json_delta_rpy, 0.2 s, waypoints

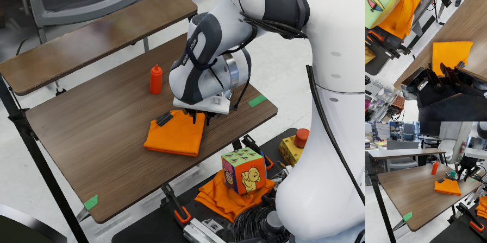R 479 -52 76, -1 1 -100, 69 73 0, 34. Camera -183 439 1089, 53 -34 -78, -55 -84 0

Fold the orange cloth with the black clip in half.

{"arm": {"position": {"x": 2.9, "y": -4.1, "z": -0.1}, "rotation": {"roll": -0.7, "pitch": -0.7, "yaw": -0.1}}}
